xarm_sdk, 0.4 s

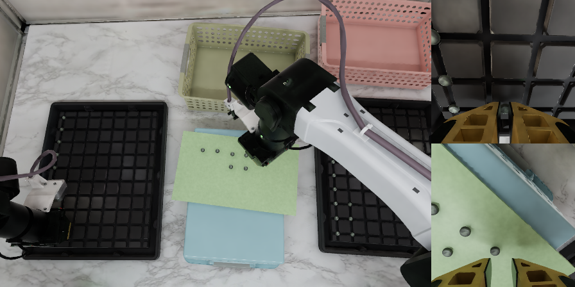R 320 -63 114, -1 0 -100, 60 -80 -1, 18. L 175 373 36, -9 -4 -99, 0 -100 4, 7. Camera 145 32 694, 32 0 -95, -3 -100 -1
right.set_servo_cartesian([320.0, -63.0, 114.0, -179.6, 0.3, 36.9])
right.set_gripper_position(163)
left.set_servo_cartesian([175.0, 372.6, 35.6, 177.6, 5.4, -0.2])
left.set_gripper_position(63)

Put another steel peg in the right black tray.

right.set_servo_cartesian([319.7, -59.5, 110.4, -179.8, 0.5, 37.7])
right.set_gripper_position(164)
left.set_servo_cartesian([196.3, 382.1, 40.3, 180.1, 0.0, -1.5])
left.set_gripper_position(21)
